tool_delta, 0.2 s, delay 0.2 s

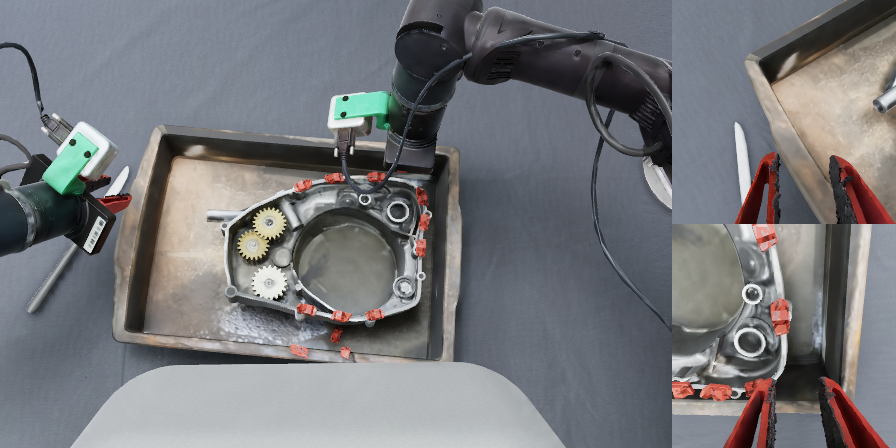R 110 745 345, -1 100 -6, 11 6 99, 21. L -222 745 295, 40 77 51, 78 2 -63, 30. Camera 885, 4 94 33, 100 -4 0

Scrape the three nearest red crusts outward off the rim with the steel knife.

R502501509501499502501 L391455507514524483501
